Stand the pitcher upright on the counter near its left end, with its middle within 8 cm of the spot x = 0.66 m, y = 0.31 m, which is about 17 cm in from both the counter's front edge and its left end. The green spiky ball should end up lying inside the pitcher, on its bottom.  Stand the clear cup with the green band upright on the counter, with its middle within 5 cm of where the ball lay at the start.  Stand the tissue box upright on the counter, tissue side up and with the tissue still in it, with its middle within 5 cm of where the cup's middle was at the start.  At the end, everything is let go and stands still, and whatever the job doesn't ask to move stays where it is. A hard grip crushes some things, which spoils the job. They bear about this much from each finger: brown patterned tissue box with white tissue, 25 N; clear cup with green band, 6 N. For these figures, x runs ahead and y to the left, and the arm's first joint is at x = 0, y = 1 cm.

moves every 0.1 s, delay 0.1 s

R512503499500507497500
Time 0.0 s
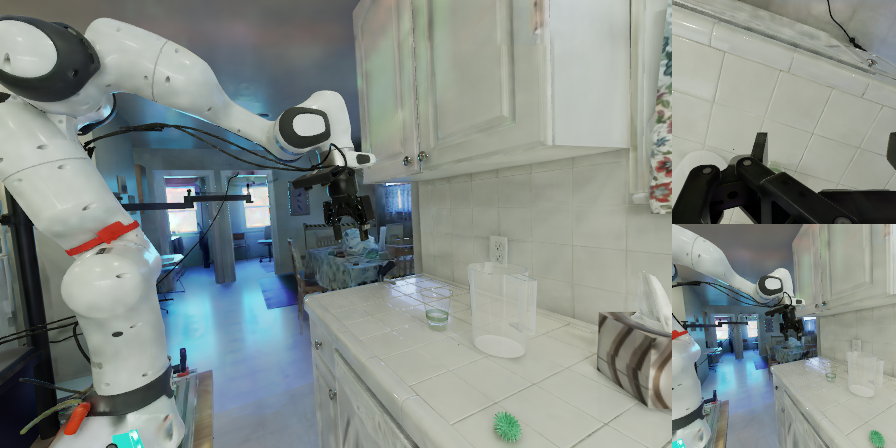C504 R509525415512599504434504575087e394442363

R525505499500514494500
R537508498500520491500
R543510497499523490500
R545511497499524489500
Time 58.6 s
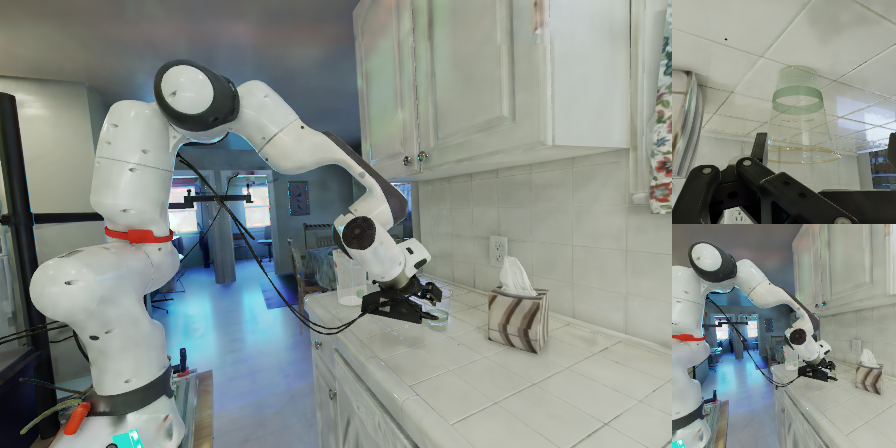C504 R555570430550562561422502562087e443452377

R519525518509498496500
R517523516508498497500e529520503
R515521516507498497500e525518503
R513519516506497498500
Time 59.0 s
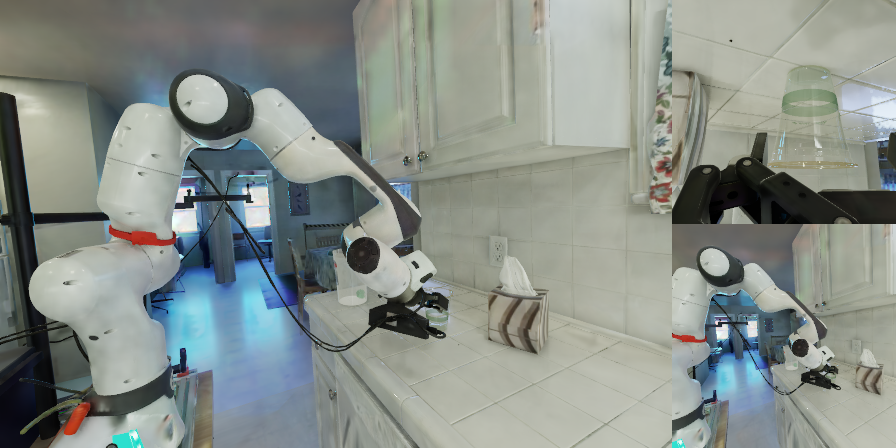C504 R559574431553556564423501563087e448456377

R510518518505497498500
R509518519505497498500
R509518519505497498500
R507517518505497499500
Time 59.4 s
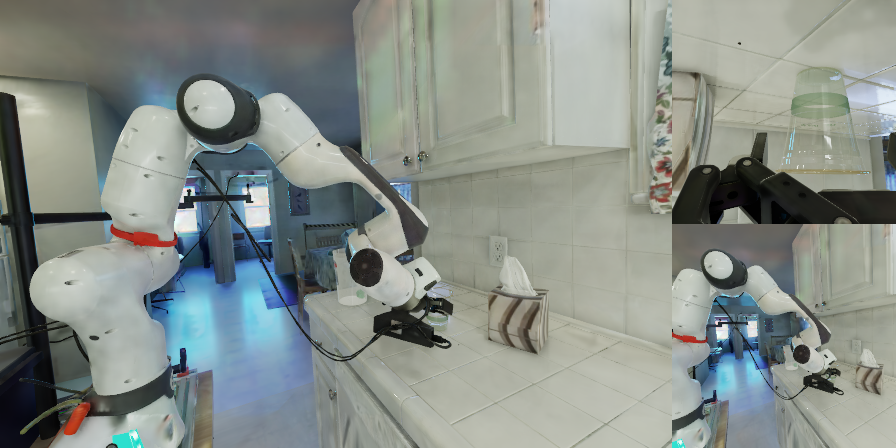C504 R561576431555552565423502564087e451458377

R505515517504497500500
R503513517503497501500
R502511517503497501500
R502510517503497501500
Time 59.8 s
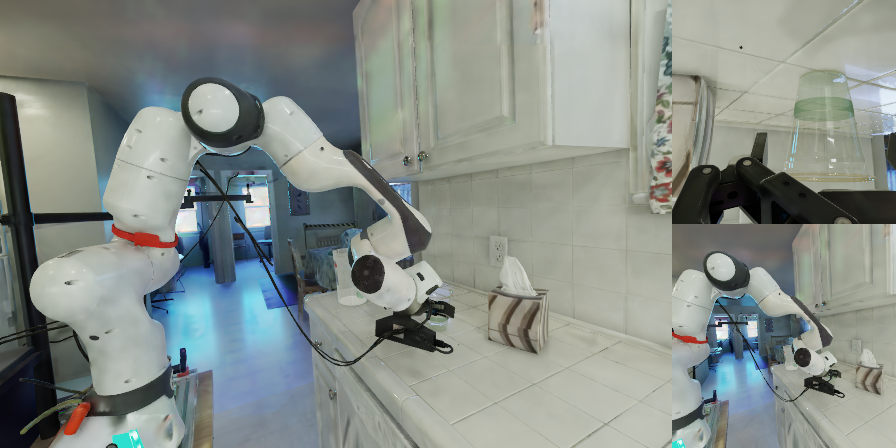C504 R562577431555552566423501564087e452459377

R501511517503497501500
R501511515502497501500
R501509510
R501505505
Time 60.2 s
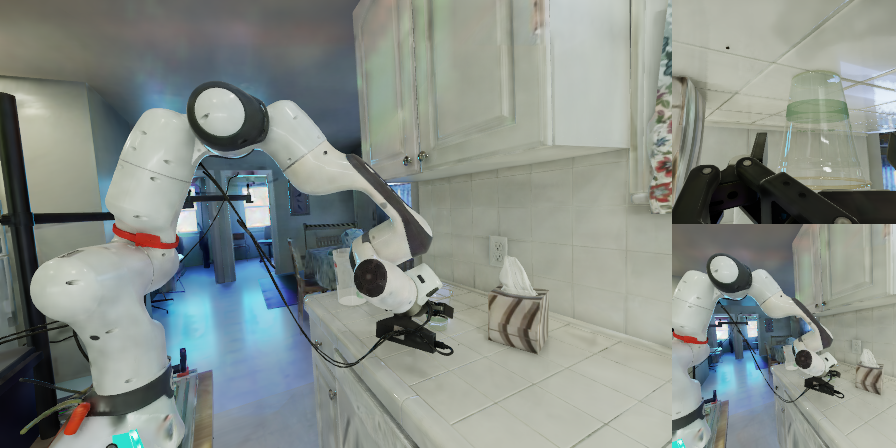C504 R562580435553551568422499562087e454460377

hold
R500498499
R499496499
R498497499
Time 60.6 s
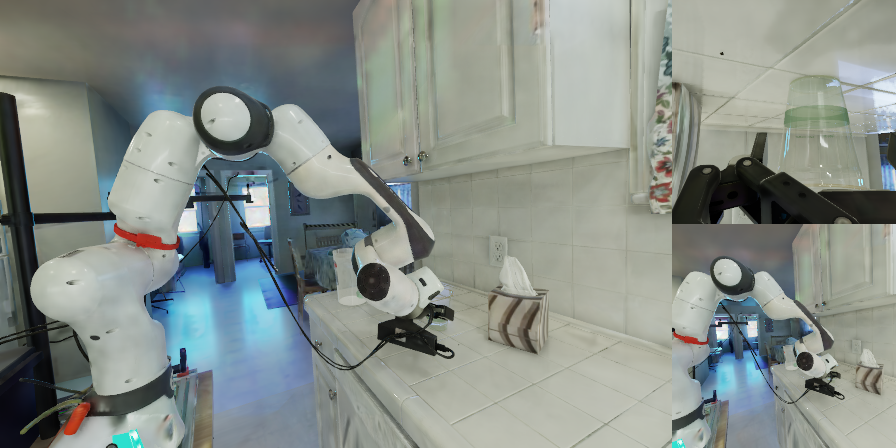C504 R563581436553550568421499562087e456462378

R498498498
R498498498
R498498498
R498498498
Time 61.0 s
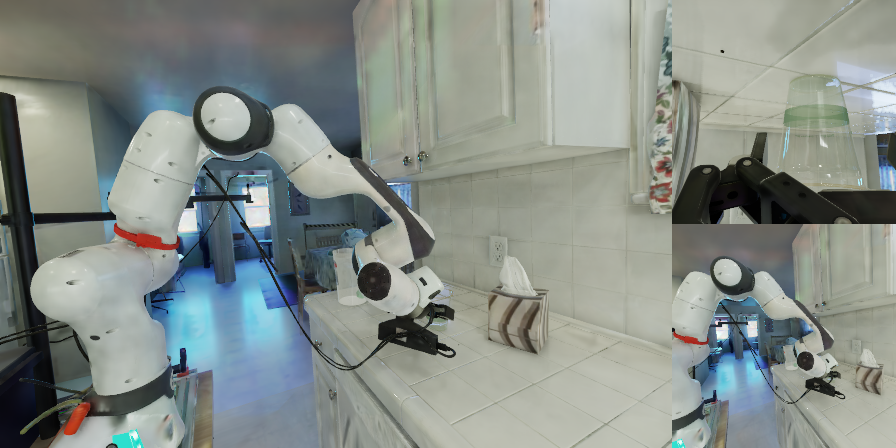C504 R563581436553550568421500561087e456462377

R498498498
R498498499
R497498499
R497499500
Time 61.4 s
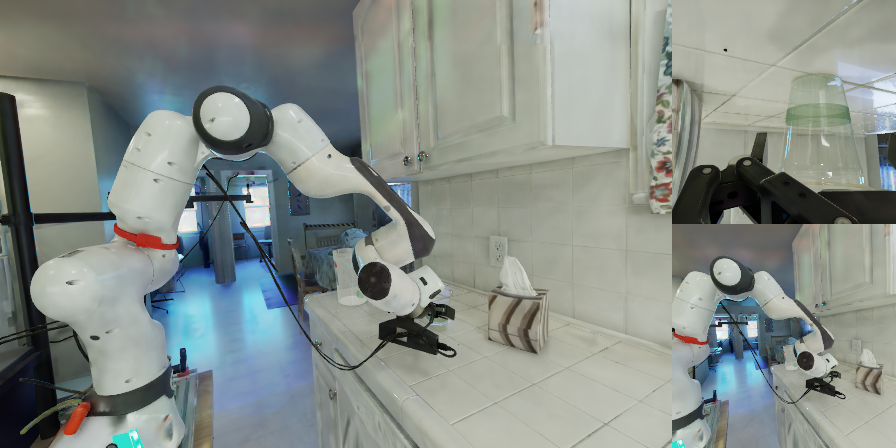C504 R563580435553550568421500561087e455461377

R496500500
R496500500
R497500500
hold
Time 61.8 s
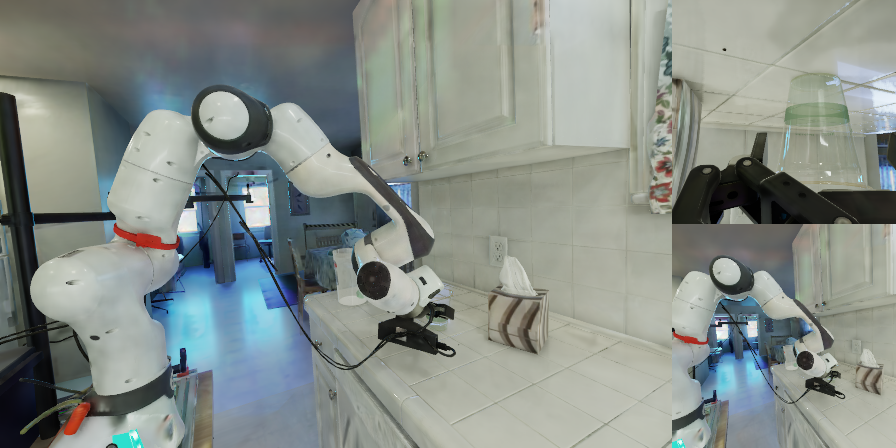C504 R562580435553550568421500561087e455461377

hold
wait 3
R507502507
R513504515
R519506521
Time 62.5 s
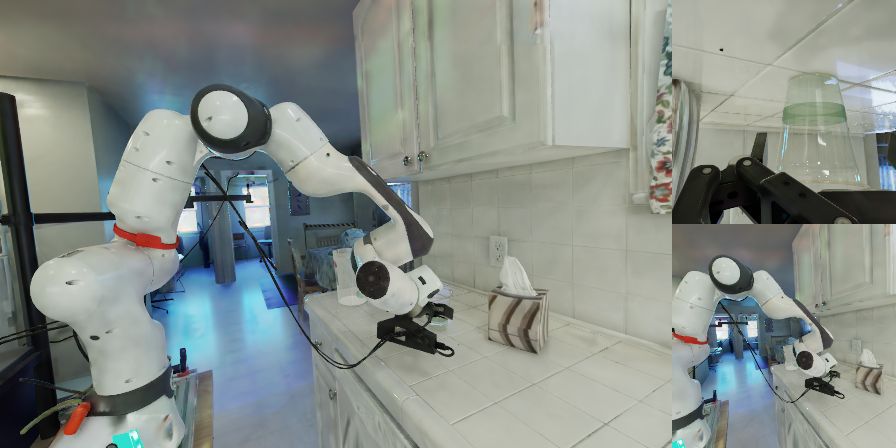C504 R562580436553550569421499561087e455461378

R525508525
R528512525
R528515524
R526517522
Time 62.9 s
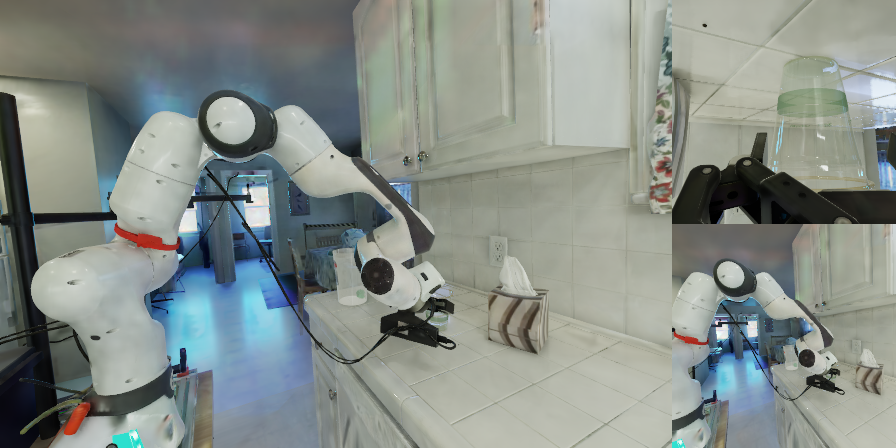C504 R566579442552549569421499561087e457463379

R525517520
R522516518
R519515517e514519517
R515513513e511515516
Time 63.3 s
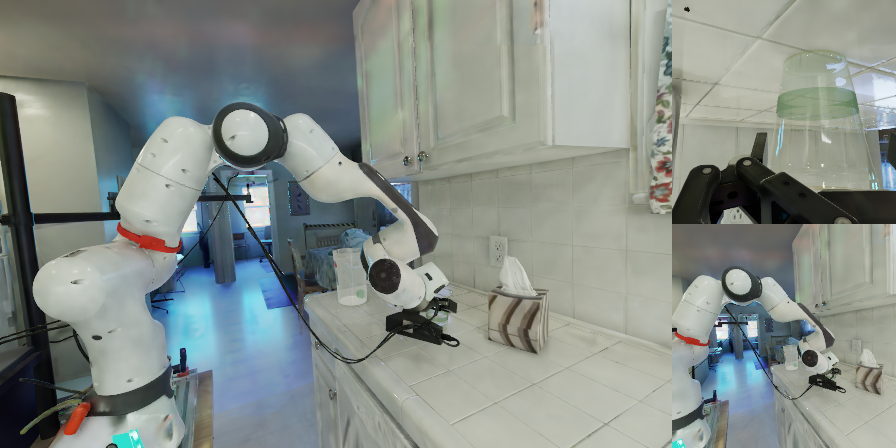C504 R569581447552549570420499561087e460466381

R513512510
R512510506
R512509504
R511509502
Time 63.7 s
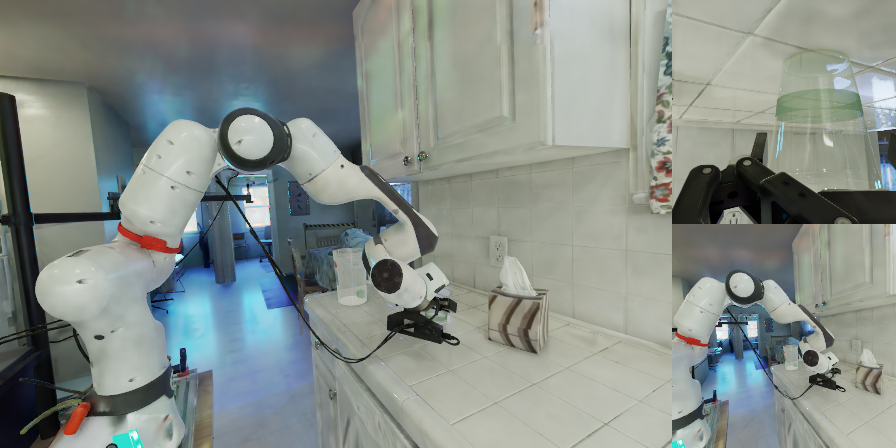C504 R570581449552550570420498560087e461468383

R511510502
R510510502499502500488
R510510502499502500488
R509509503499502500489
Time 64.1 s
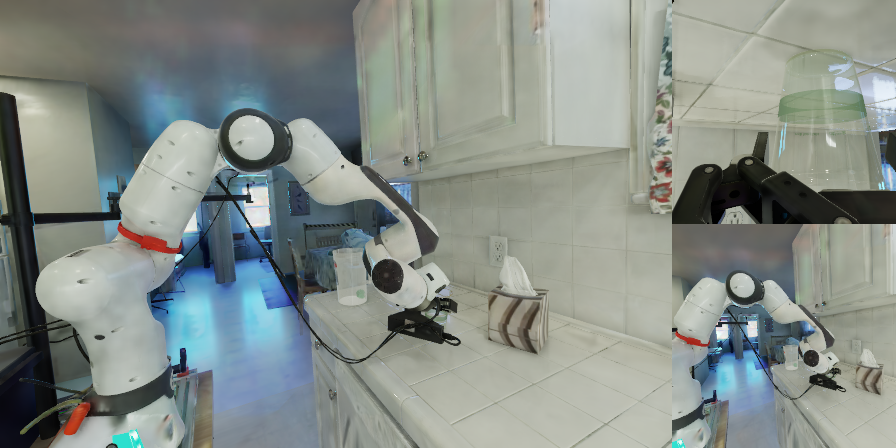C504 R571582449552550569420499561077e461468384

R507507502
R504506501
R501505499
R500503498
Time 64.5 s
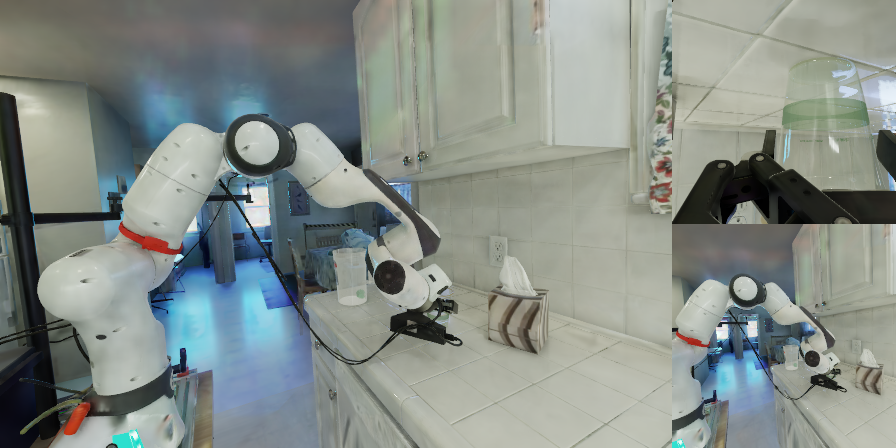C504 R573584450553550568421499562075e463470385

hold
R499497499
R500494500
R500494501
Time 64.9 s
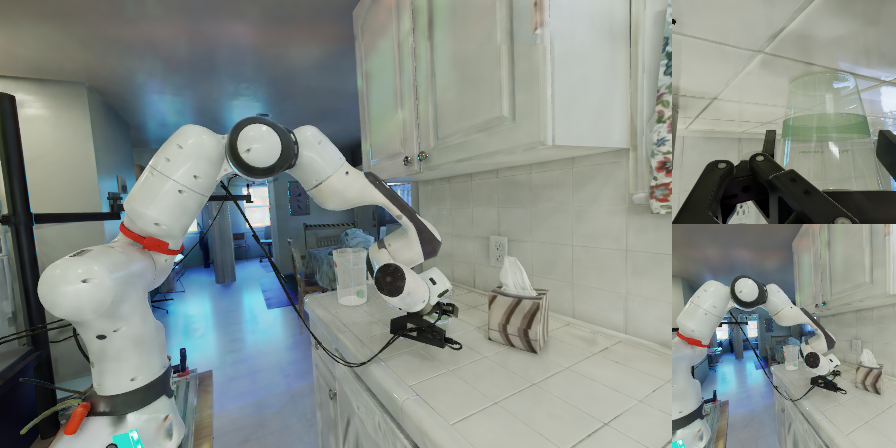C504 R573585449553551568422499562075e463471385

R499482500
R499470500
R498472500
R496478500
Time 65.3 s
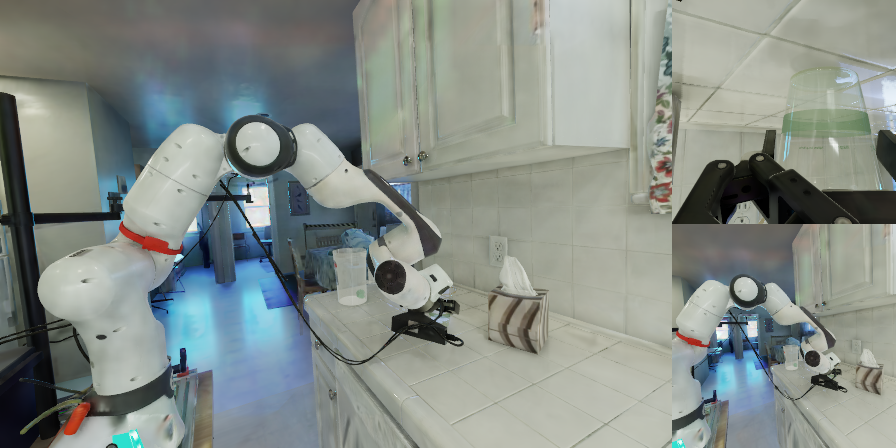C504 R575581449554550568422500563075e462470385

R492487501
R490495501
R490499500
R492500499
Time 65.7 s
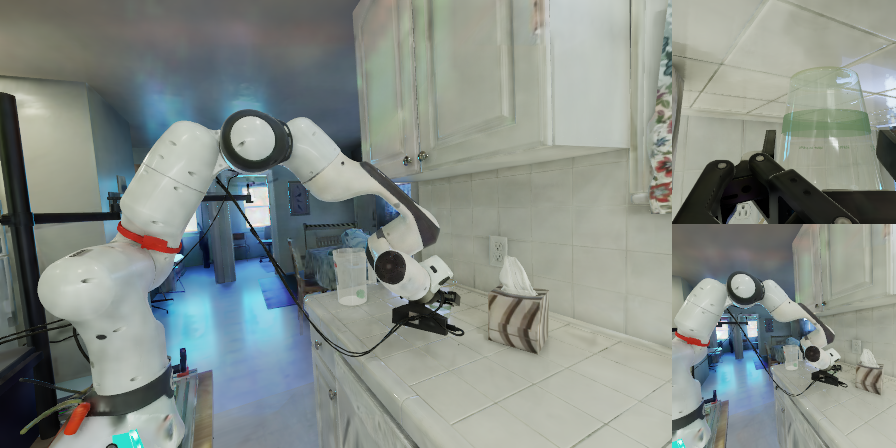C504 R574578450554550568422500562075e461468385

R495499498
R498498498
R500498499
R501498499
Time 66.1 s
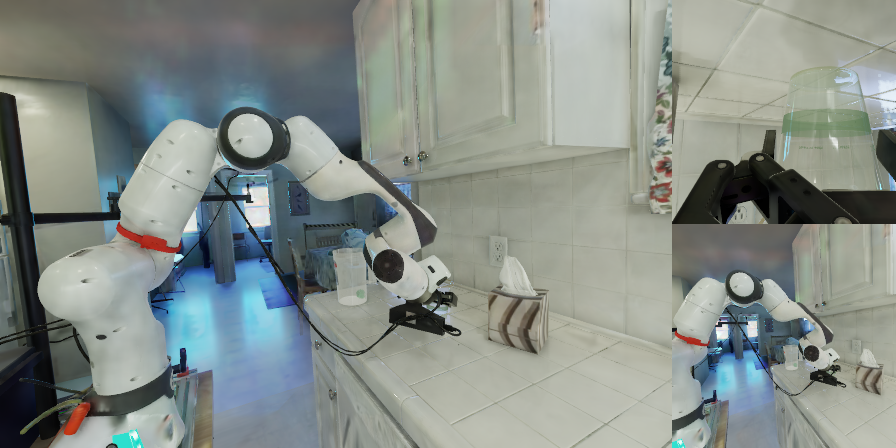C504 R572578449553551568421499562075e460467384

hold
hold
hold
hold
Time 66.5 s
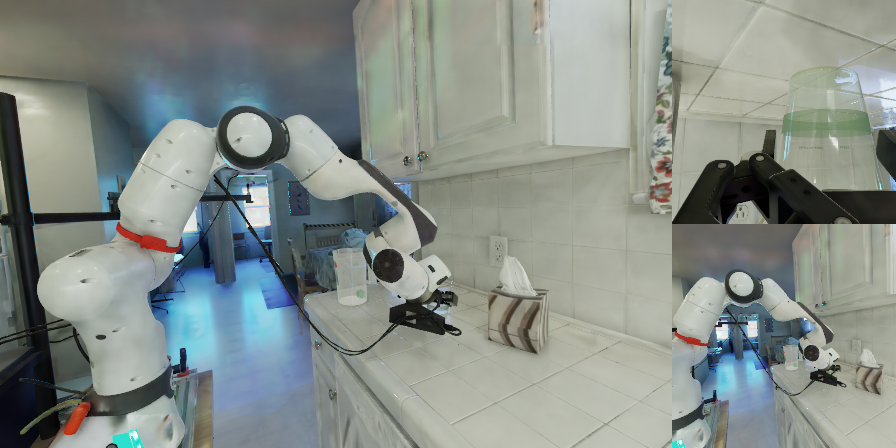C504 R573577449553551568422499562075e459466383

hold
R500498487500501499500
R499495471500503499500
R497492458500504499500
R497491463500503499500
R495489461501503499500
R494489460500504499500
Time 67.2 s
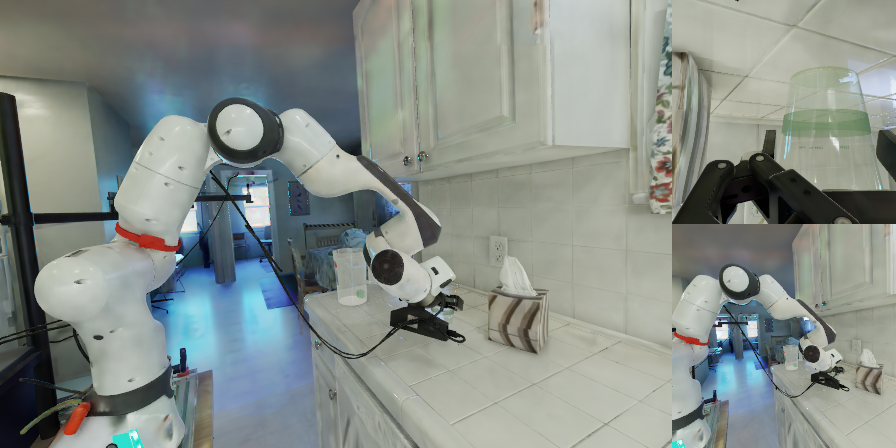C504 R573576438556551565425499566075e458464380

R492489456500504499500
R493491466500503499500
R493491464500503499500
R493491462500504499500
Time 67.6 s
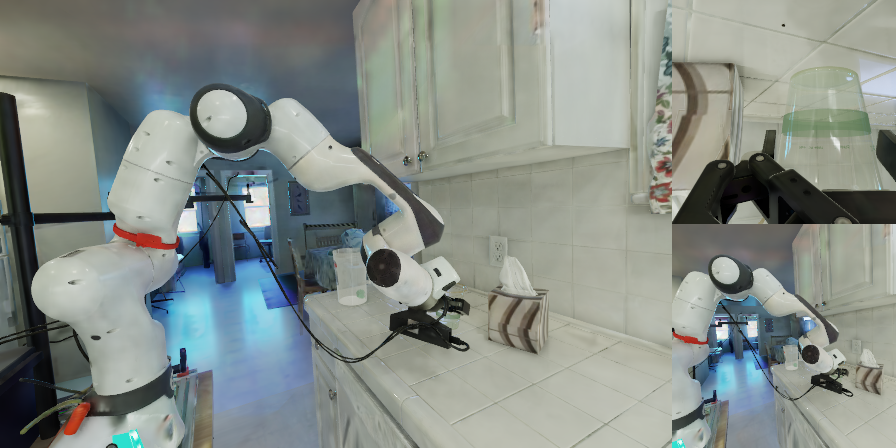C504 R572574426559551563428499569075e454460377

R494492456500504499500
R495492465501503498500
R495493463501504498500
R495494462501504499500
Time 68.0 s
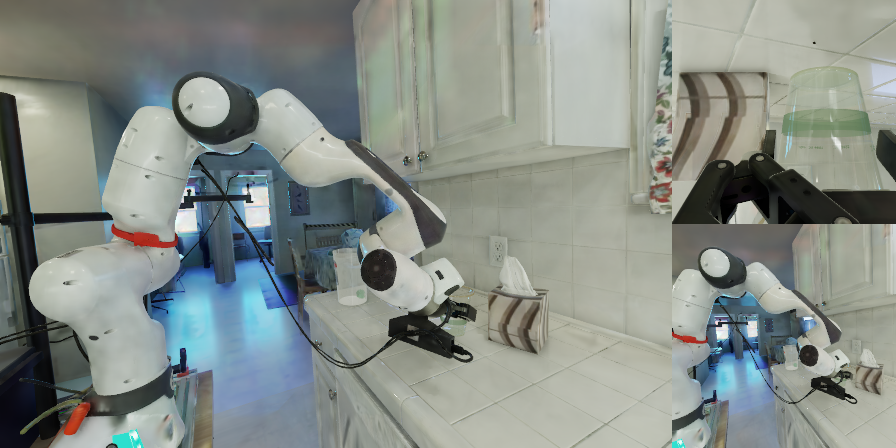C504 R571573414562551560431499572075e451458374

R494495457500505499500
R496494466500504498500
R496495463500504498500
R496495462500504498500
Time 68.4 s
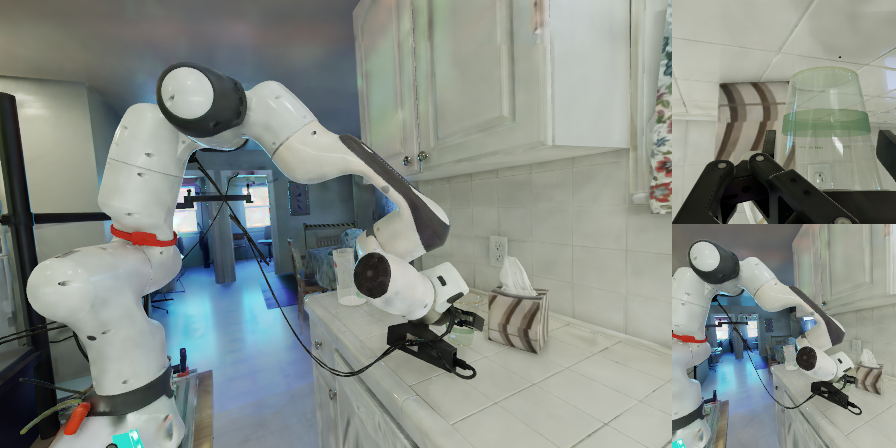C504 R569572403565551556435498576075e449456371

R496496456500505498500
R497497464500504498500
R497497463500504498500
R497497461499504498500
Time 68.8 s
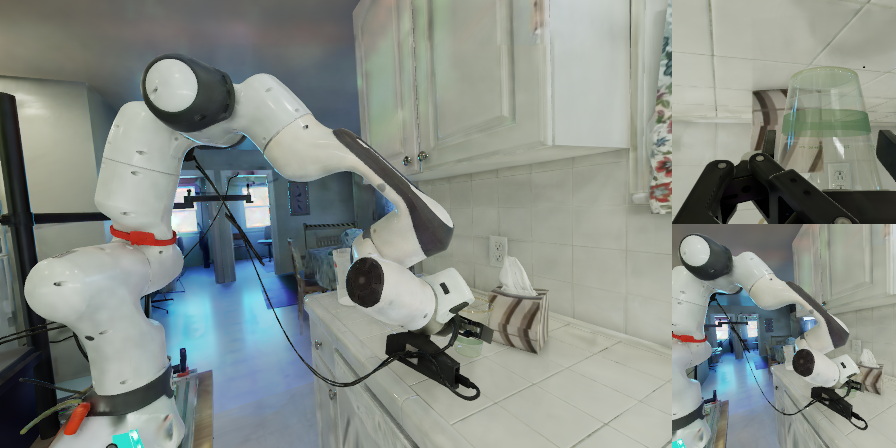C504 R568573391568551553440498580075e448455368

R496497456499505498500
R497496465499503498500
R497496463500504498500
R497496461500504498500
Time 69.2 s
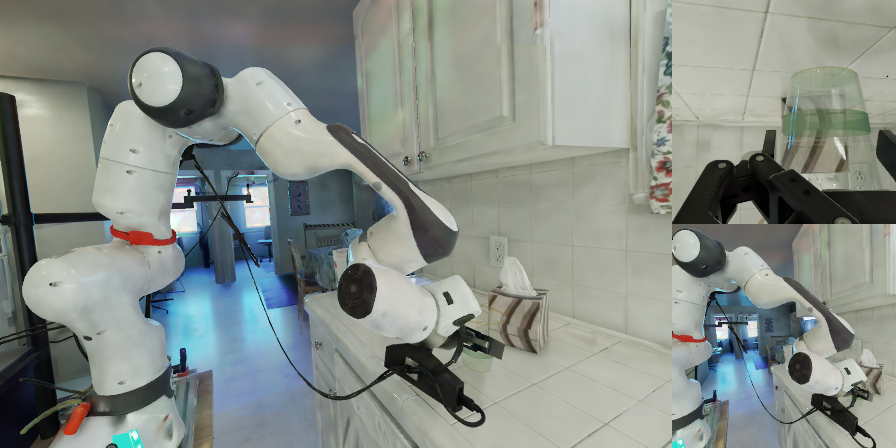C504 R567573379570552549444498583075e447454365

R497497456500505498500
R498496464500504498500
R498501464500503498500
R498505464500502498500
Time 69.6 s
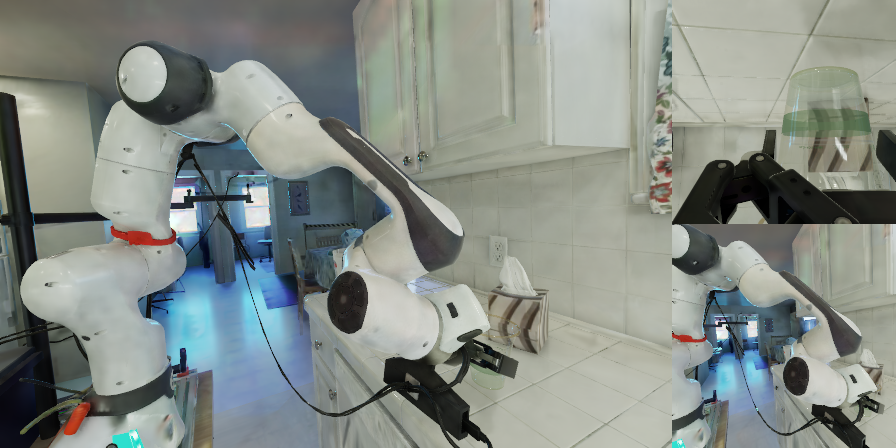C504 R566573367573551545448498586075e446454363

R499506470
R500512471
R502516475
R503518478e516511496
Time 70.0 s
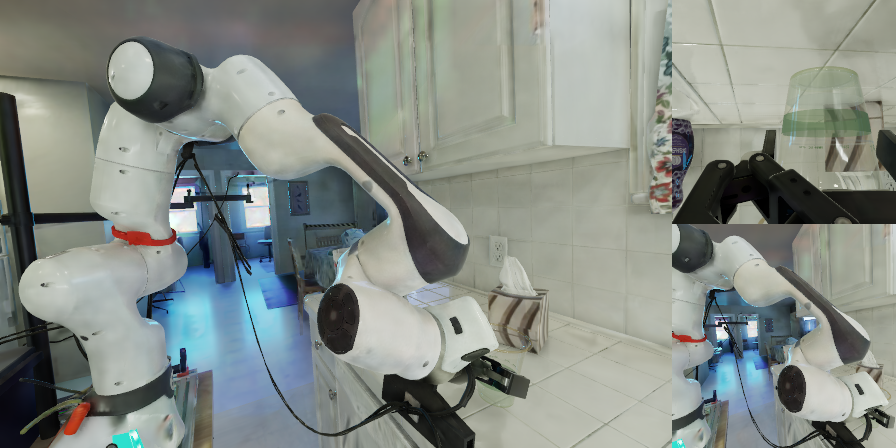C504 R564575359574551544450497586075e446455360

R505516483e515510498
R507516487
R509515492497499498500
R510515495497499498500
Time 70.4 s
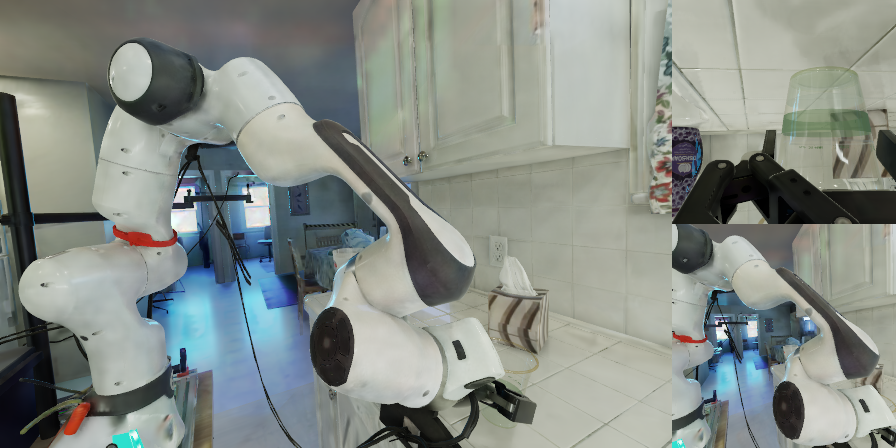C504 R562579355574551545450497586075e448456359

R511512495497499498500
R513511495498500498500
R514511495498500497500
R514512495498500497500
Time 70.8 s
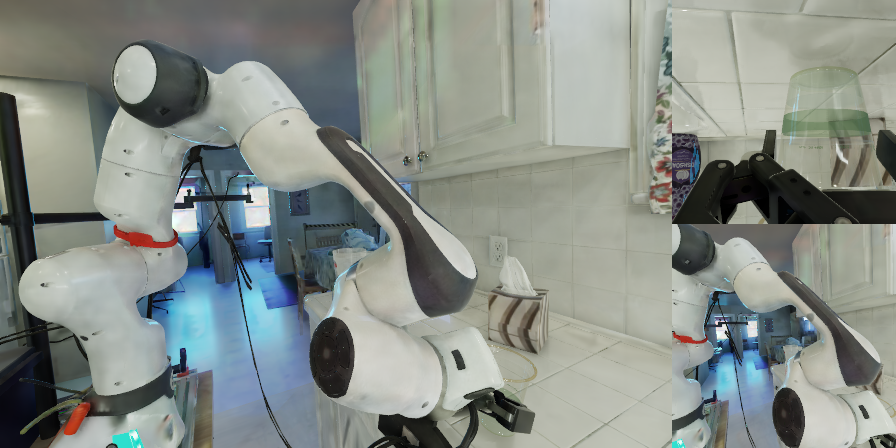C504 R562582355573551545449497586075e450457359

R514510495498500497500
R514509495498501497500
R514507494498501497500
R514505494498501497500
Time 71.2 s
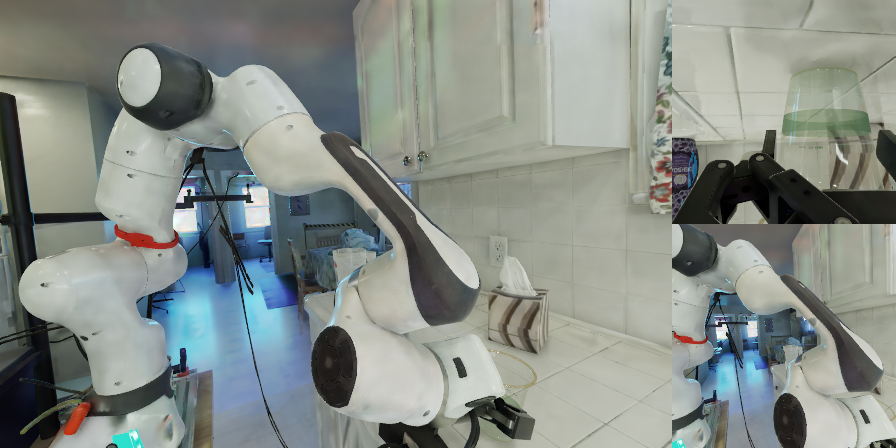C504 R562584355573551546449496586075e451458358

R514504495498501497500
R514503495498501497512
R514503495498501497512
R514503495498501497511
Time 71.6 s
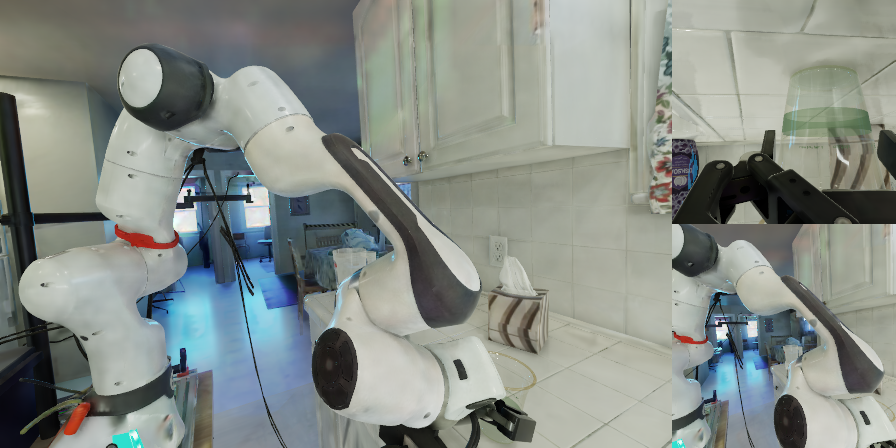C504 R562584354573551545449497586085e452459358

R511504496498501497500
R508504497
R504504498
R501502499
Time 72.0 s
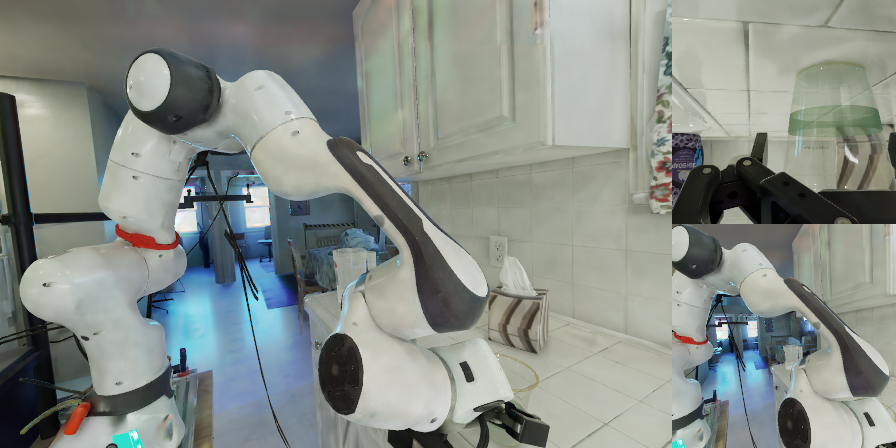C504 R565585354575550544449500586087e453460359

hold
R499498500
R498497500
R498497500
R498497501
R498497501
R498497501
R498497501
R498498501
R498498501
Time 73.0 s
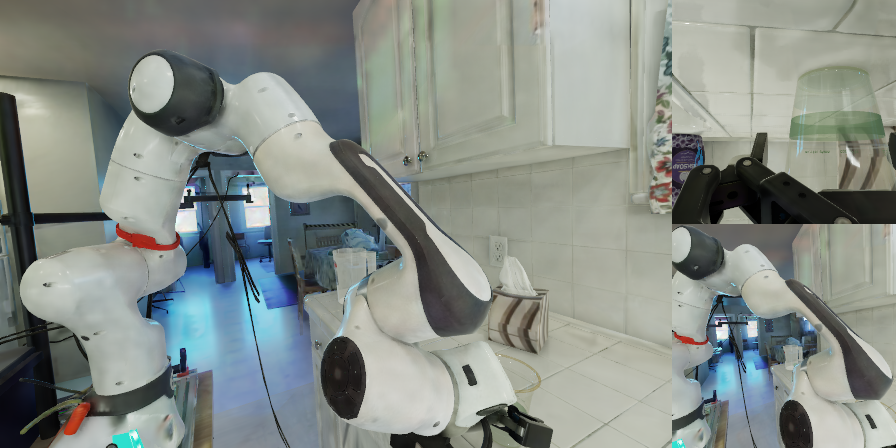C504 R566585353575550544449500586087e454461359

R498499501
R498499501
R497500501
R497500501
R498501501
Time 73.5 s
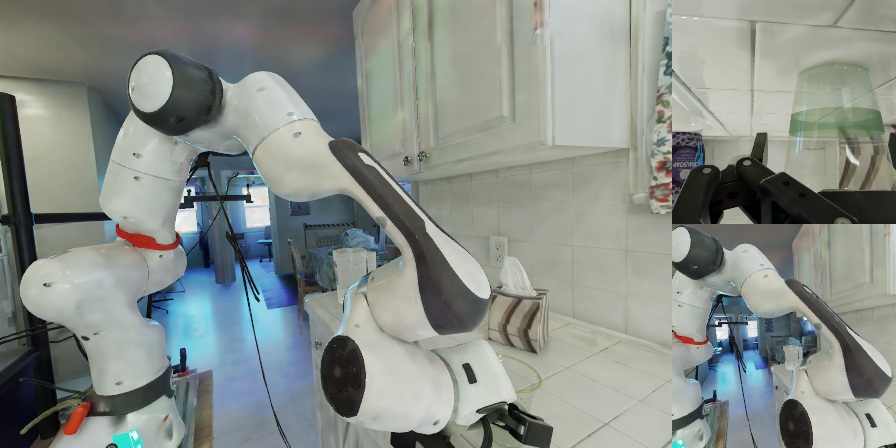C504 R566585353575550544449500586087e454460359

hold
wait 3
R494500500
R488500501
R483499497
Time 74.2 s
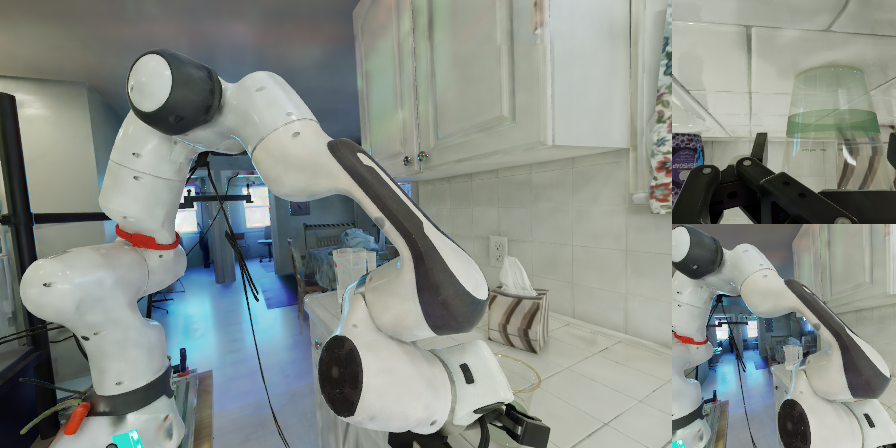C504 R564585354574550544450499586087e453460359

R480498492
R472493484
R465489478
R469489481
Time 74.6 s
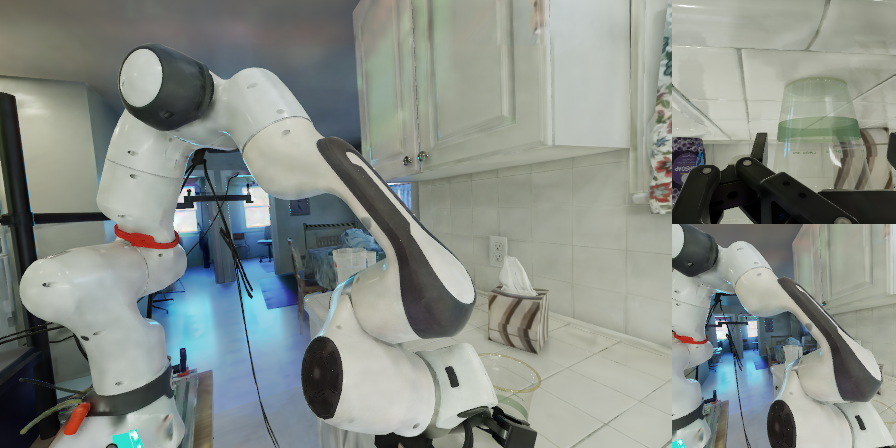C504 R558585351575551543451499587087e450457358

R472473484502499501500
R475459488504500503500
R481440492507501506500
R484426495510503508500
